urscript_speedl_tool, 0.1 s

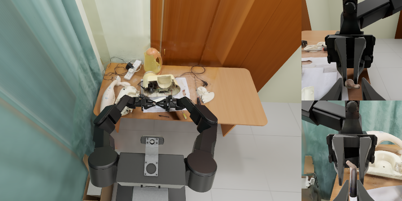R 46 1062 657, -100 0 4, 4 -1 100, 9. L 22 1059 656, 100 1 -5, -5 0 -100, 23. Camera 1194, 0 84 54, 100 0 0

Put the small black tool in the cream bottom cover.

speedl(in_tool([-0.001, -0.003, 0.000, 0.00, 0.00, 0.00]), a=5) # right
rq_move(243) # right
speedl(in_tool([0.002, 0.002, -0.004, -0.01, 0.02, 0.03]), a=5) # left
rq_move(210) # left
